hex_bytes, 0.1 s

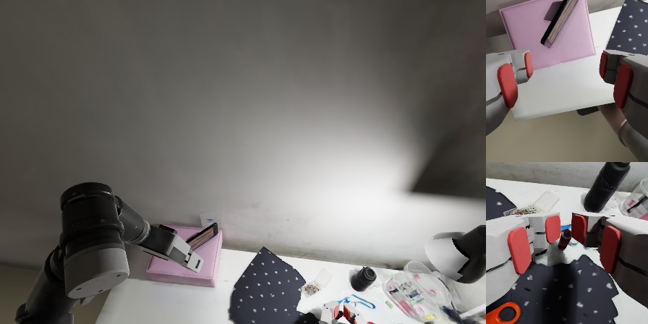R 315 833 175, 31 68 67, 95 -19 -25, 17. L -174 666 260, 6 98 20, 93 1 -36, 104. Base. Camera 905, 1 72 69, 100 -1 0

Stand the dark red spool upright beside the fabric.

7F47FA807800800800D8E80080080080080080002B800800800
